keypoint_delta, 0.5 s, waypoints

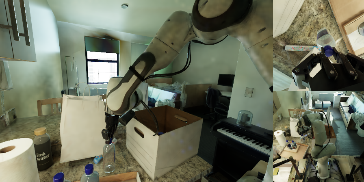R -137 381 566, -14 99 3, -30 -1 -95, 30. Camera 558, 0 19 98, 100 -3 0

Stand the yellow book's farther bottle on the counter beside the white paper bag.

R494503502493499476511501533
